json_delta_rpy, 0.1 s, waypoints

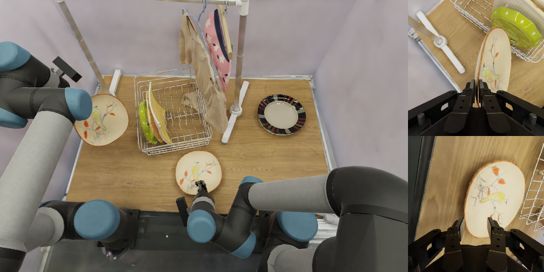R 127 -24 76, 56 -2 -83, 79 30 53, 38. L 368 412 306, 22 -8 -97, -64 -76 -8, 6. Camera -118 -35 981, 47 2 -88, 1 -100 -1

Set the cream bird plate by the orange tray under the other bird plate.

{"right": {"position": {"x": -0.4, "y": -0.2, "z": -11.0}, "rotation": {"roll": -0.1, "pitch": 0.2, "yaw": 0.2}, "grip": 0.45}, "left": {"position": {"x": 0.0, "y": 0.0, "z": 0.7}, "rotation": {"roll": 0.4, "pitch": -0.3, "yaw": 0.0}, "grip": 0.00}}
